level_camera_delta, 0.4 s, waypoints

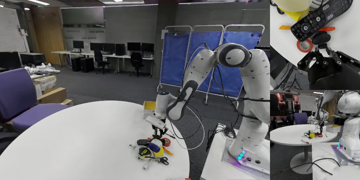R 197 661 775, 0 100 0, -75 0 66, 36. Camera 681, 1 37 93, 100 -4 0

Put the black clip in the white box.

R506481510501500499464
